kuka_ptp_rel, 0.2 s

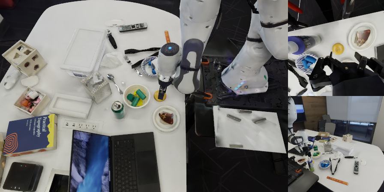R joints 10 31 3 -155 20 185 3, 354 55 95, -1 0 -100, 20 98 0, 88. Camera 416 544 994, 4 -45 -89, -100 -8 0

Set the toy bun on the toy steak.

PTP_REL {A1 -1.14, A2 0.65, A3 0.15, A4 0.33, A5 -0.48, A6 0.34, A7 -0.57}
